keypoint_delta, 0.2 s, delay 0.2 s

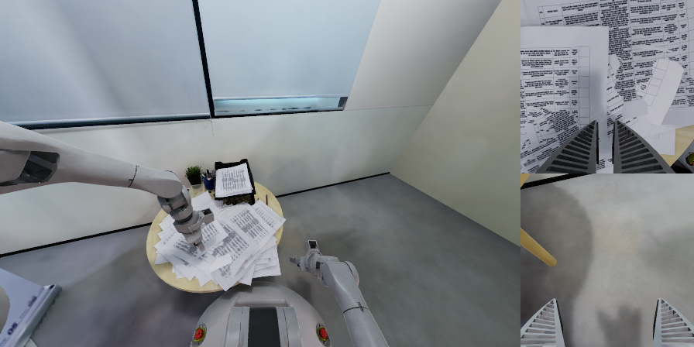R 249 845 380, 0 87 49, 100 1 -1, 119. L -261 688 357, 3 100 3, 67 0 -74, 19. Base. Camera 757, 1 58 82, 100 -2 0

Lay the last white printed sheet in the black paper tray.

R500500500 L500518505504499497498499504 B500500500
